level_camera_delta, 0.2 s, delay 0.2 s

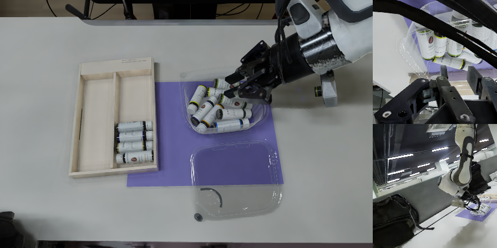R 90 472 319, -66 75 9, -14 0 -99, 28. Camera 553, -1 90 44, 100 1 0

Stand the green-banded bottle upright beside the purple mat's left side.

R501524498500500500501
